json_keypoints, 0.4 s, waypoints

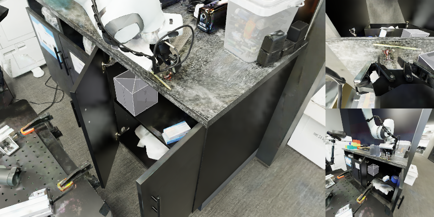R 749 -20 424, 34 3 -94, -8 100 0, 66. Camera 261 -601 1028, 43 53 -73, 78 -62 0
{"arm": {"points": [708.0, -22.9, 536.4, 752.5, -62.6, 423.7, 745.2, 23.2, 423.5]}}

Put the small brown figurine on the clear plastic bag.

{"arm": {"points": [711.4, -22.0, 527.9, 756.3, -61.5, 415.4, 749.2, 23.9, 415.2]}}
